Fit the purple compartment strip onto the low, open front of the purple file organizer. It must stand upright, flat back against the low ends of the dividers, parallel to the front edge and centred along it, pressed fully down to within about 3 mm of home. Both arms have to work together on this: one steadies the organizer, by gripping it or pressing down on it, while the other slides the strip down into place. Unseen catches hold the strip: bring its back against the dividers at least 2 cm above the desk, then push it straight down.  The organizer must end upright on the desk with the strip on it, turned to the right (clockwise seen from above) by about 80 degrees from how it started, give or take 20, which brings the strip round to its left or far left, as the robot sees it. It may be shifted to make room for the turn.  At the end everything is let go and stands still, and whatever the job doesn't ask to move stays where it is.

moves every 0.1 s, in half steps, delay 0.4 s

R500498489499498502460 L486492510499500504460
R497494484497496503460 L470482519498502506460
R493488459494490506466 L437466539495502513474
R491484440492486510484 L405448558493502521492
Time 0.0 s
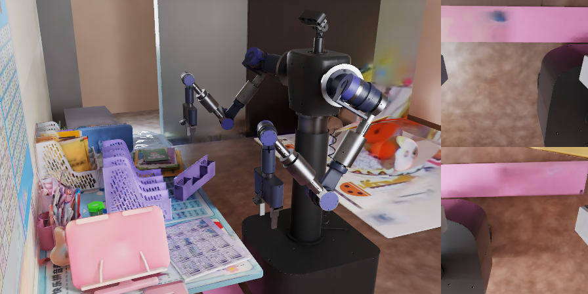C520 R462690811501600500470500595090e513675837 L543692589503600503466498594090e597677602

R490482431491484514493 L396442565492504523495
R492482432489482513500e496498482 L396444565492504523500
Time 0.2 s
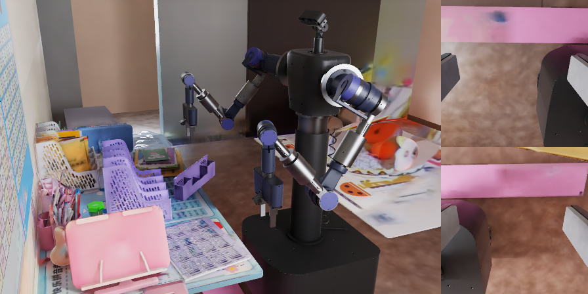C520 R462689810499600499468501595054e513675836 L541691590502600502466498594054e595676603

R493482434490482511500e495496485 L396446565492504523500
R493484436492484512500 L397446563492504523500
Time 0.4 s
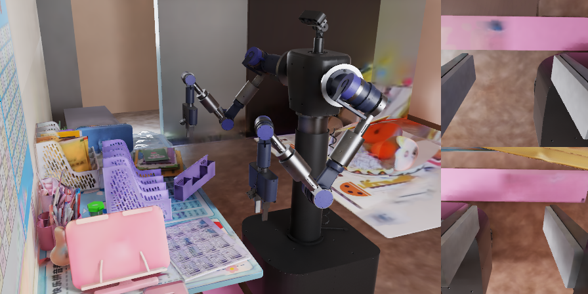C520 R461688805496600497465502594043e513675834 L535688595496600500466498594050e591675605

R495484435492484512500 L399448564492504523500
R498486434490484511500 L398450566492504523500
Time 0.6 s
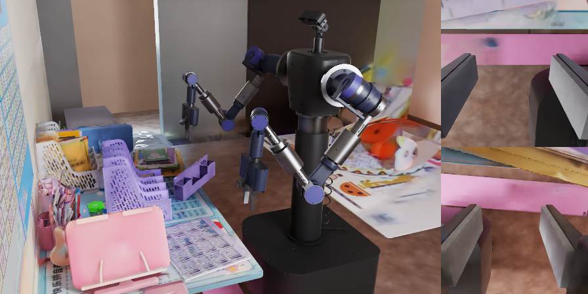C520 R460686797492599492458504591039e513675831 L524682601488599498467498594048e585673609

R499488436490484511500 L398454566492504523500
R501490437490484511500 L399456564492502523500
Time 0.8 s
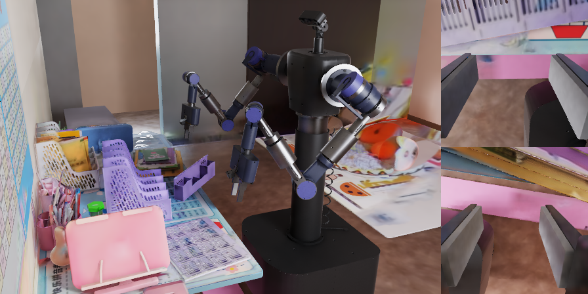C520 R459684790488599488452505588039e513675829 L513677608480598495468498595048e579670613

R503490437492484512500e507504492 L399458564493502521500
R505492438492484512500e508504496 L398460566493504521500
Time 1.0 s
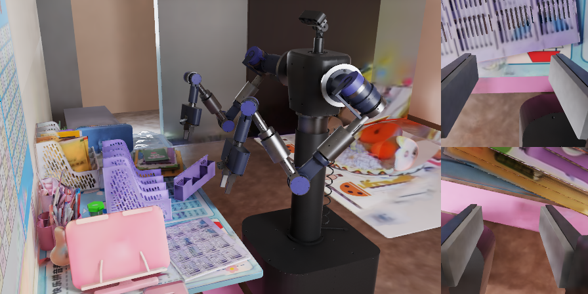C520 R459683783484597484447505585039e513675826 L502672615471596493469498595048e574667616

R507494439491484514500 L399464564492504523500
R510496440490484511500 L399466564490502522500e469470510
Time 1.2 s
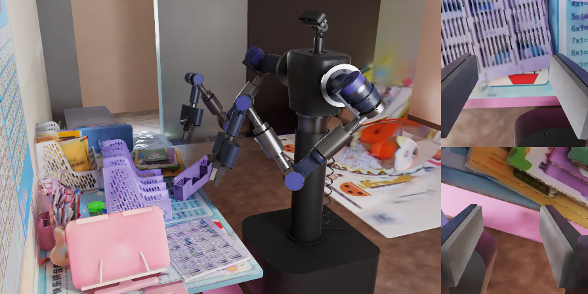C520 R459681775481596479442506581039e514675824 L492667622464593491470498595048e570665620

R514500441490482511500 L401470565490502522500e468468506
R514500443492484512500 L400472562490504522500
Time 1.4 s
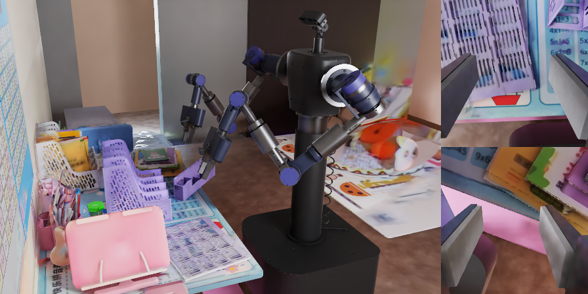C520 R460680768478594474436506577039e515676823 L481664628457589489470497596048e566662623

R515502444492484512500 L400474562492504523500
R516502442492484512500 L401474565492504523500
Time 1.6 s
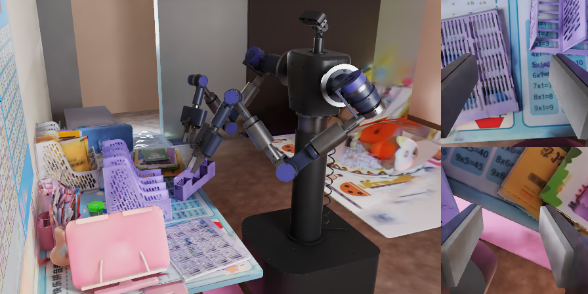C520 R460679761475592469431506572039e517676822 L470660635449585487471497596048e563659626

R520504443492484512500 L401478565490502522500
R522504444492484512500e521510512 L401480565490502522500e466456511
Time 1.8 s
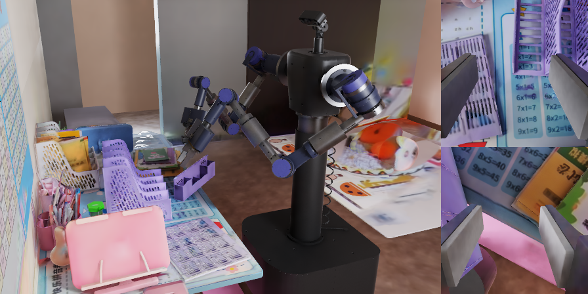C520 R462679753472589463425505566039e520678821 L457657643441579484472498596048e559655627

R523506447492484512500e520510516 L401482565492504523500e465450509
R520508448492484512500 L400482560490504522500
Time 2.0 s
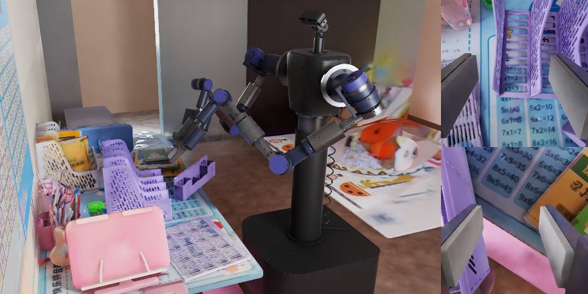C520 R464679746471586458421503561039e523679820 L446655650434573483474498596048e556652630

R517508457492486510500 L416484551491502518500
R516506465494490506500 L434484544493502514500
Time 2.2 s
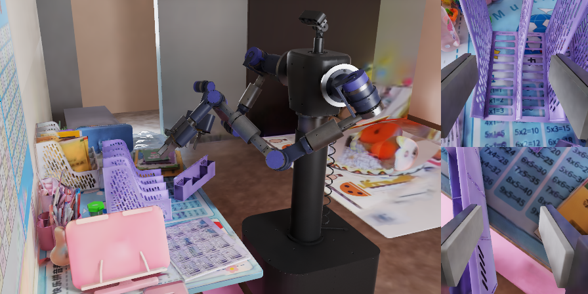C520 R466679741470583454418502557039e525680821 L438654656430569482474499596048e554650632

R509506480496494505500 L457488527494502511500e479464505
R504504489 L474490519495502507500e483470494
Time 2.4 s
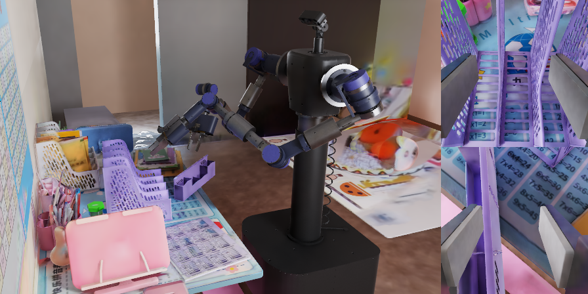C520 R469679734469579448414499551039e528681822 L425653664423561480475499597048e550644635

R499502497 L486494504
R496502501 L496494501
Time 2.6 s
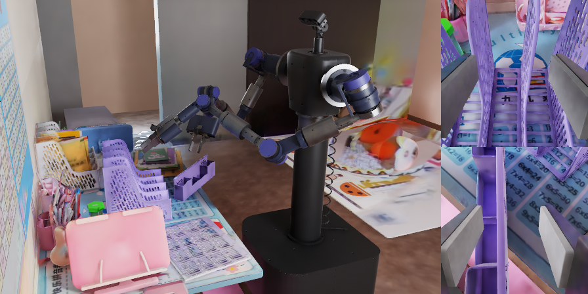C520 R471679730469577445412498548039e530682823 L420652668421557480475499597048e549641637

R494502504 L499496497
R496502505 L499496497
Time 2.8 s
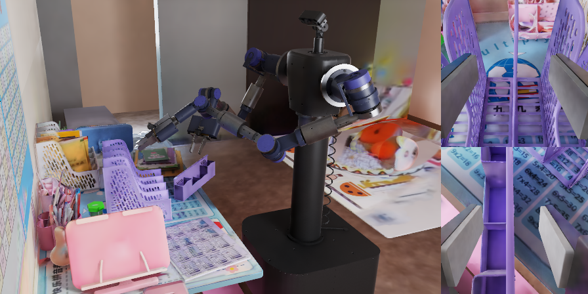C520 R472680728469576443411498546039e531682823 L416651671418554480476500597048e547638639

R496502505 L498496499
R496502505 L498496499
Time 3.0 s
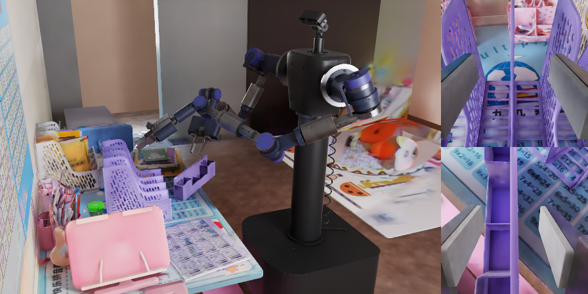C520 R473680728469576443411498545039e531682823 L415651672418553480476500597048e546637638

hold
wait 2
R498512499497498503500 L489506496
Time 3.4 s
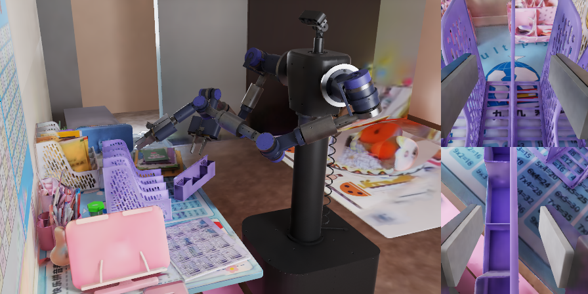C520 R472680728469576443411498546039e531682823 L415650671418553480476500597048e546637638

R496522501494498504500 L479510493
R495538502490500505500 L467518491
R492548499485500507500 L457524489502498501500
R494552500485500507500 L455524489e483464505
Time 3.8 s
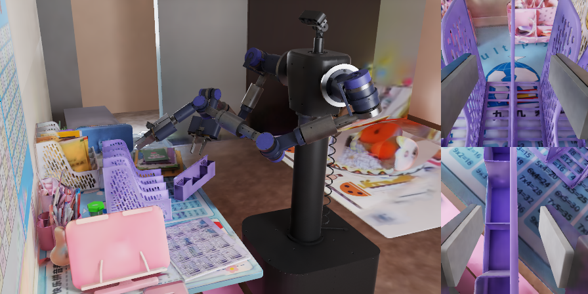C520 R472680727468575442411497545039e533683824 L414651671418553479476501597048e546636638

R496548499485500505500 L459524490e483462507
R497542497487500506500 L463520491
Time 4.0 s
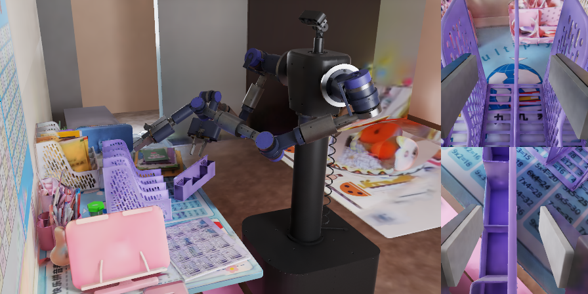C520 R472683727467573440411497545039e535684827 L412652670418553479476501597048e545635639

R498538495490500505500 L467518491
R499526496492500504500 L477510498
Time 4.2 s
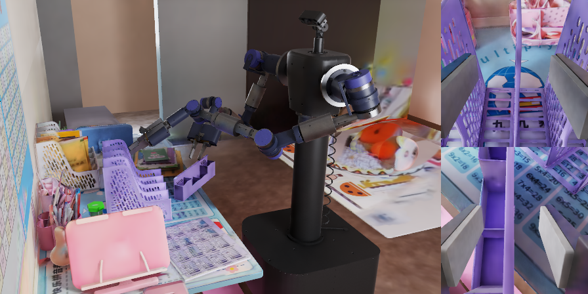C520 R470689727465567435411497545039e543685834 L406656669418553480476500597048e544631640

R501516498 L486506497
R500508500497500501461 L496502501500500500460
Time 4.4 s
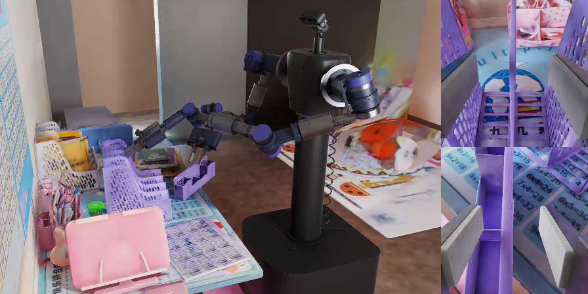C520 R470692726464564432411497545039e547686838 L403658668418553479475500597048e542629641

R500502500500500500461 L500502500500500500460
R500500500500500500480 L500500500500500500471
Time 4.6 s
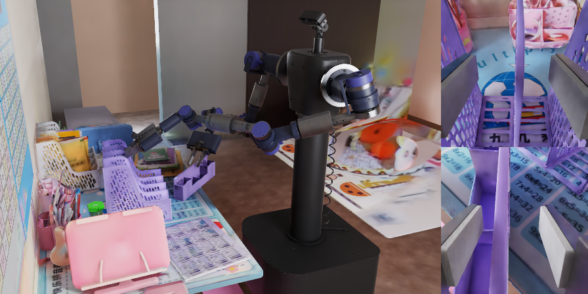C520 R469696726462561430411497546039e550686841 L400660666418553479475500597048e542626643

L500500500500500500492
hold
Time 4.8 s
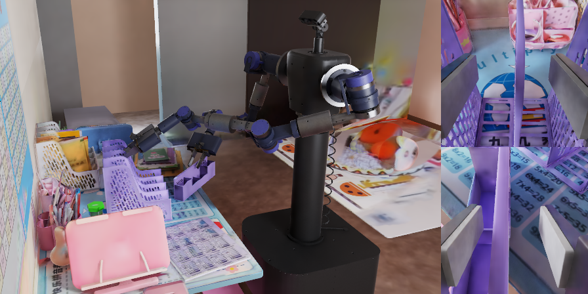C520 R469697726462559429411497546020e551686842 L398660666418553479475500597030e541625644

hold
hold
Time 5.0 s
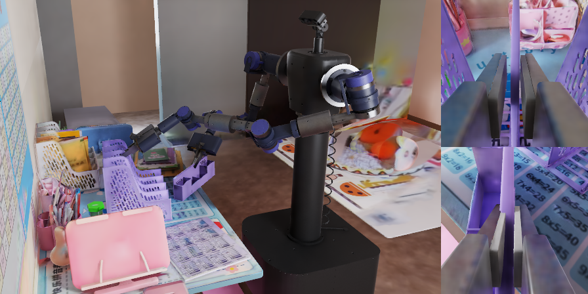C520 R469697726462559429411498546005e551686842 L398660666418553479475501597007e541625644

hold
hold
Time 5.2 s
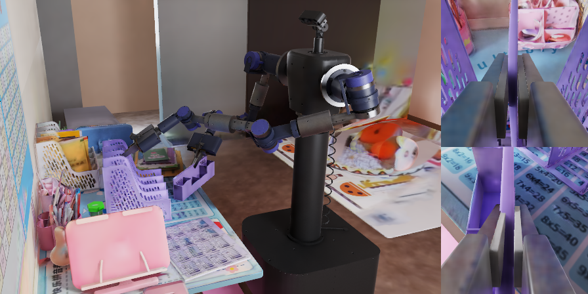C520 R469697726462559429411498546005e551686842 L398660666418553479475501597005e541625644

hold
hold
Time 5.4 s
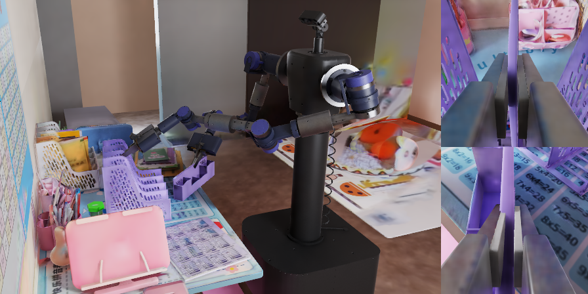C520 R469697726462559429411498546005e551686842 L398660666418553479475501597005e541625644

R500490500
R502480501
R494462492500496500496
R487446483500490500496
R468460457500476500496
R456482438500464500496
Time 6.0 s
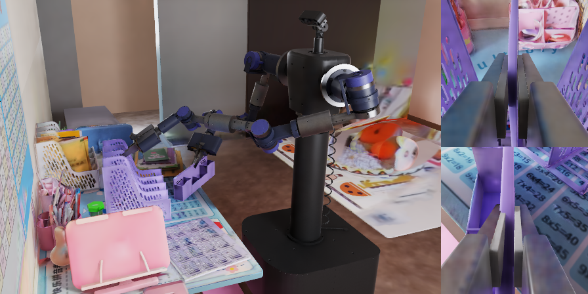C520 R470696726463560429411498545005e551686842 L398660666418553479475501597005e541625644

R451490428500462500496
R453490424498462499496
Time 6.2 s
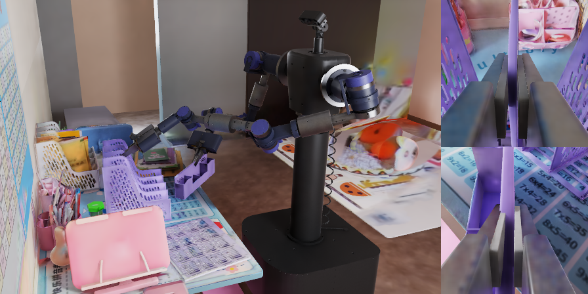C520 R470692724465560428410498543005e547686840 L398660666418553479475501597005e541625644

R455490418498462499496
R455492416498462499496
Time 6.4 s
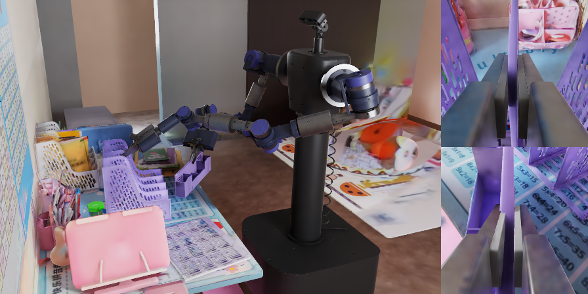C520 R466689719472560425406497533005e537684837 L398660666418553479475501597005e541625644

R453492411498464499496
R452492407498464499496
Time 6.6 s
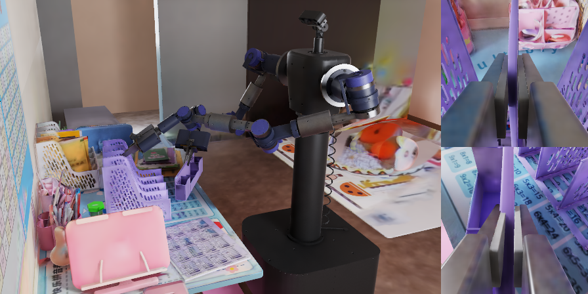C520 R461689712484560422402497518005e526681832 L398660666418553479475501597005e541625644

R461492425498472499496
R466494446501482498496
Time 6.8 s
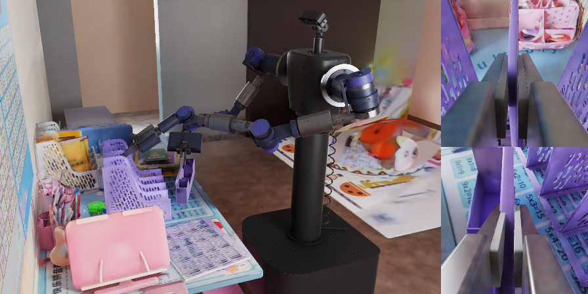C520 R456689704495560420400497504005e515676824 L398660666418553479475501597005e541625644

R477498469501490498496
R485496482
